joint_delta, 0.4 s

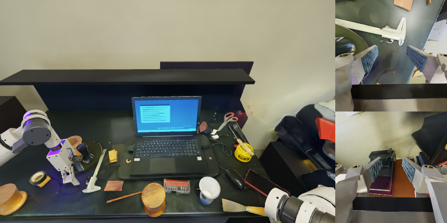R joints 162 -88 17 121 100 -136 -130, 213 -357 90, -20 -45 -87, 97 -24 -9, 44. L joints -144 -71 138 -93 -51 107 28, 499 375 69, -7 -9 -99, -98 -19 8, 59. Base. Camera 168 -1 676, 79 -2 -61, -2 -100 0

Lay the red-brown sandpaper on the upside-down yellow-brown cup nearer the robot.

R500500500500500500500501 L489475522500503508492499 B500500498
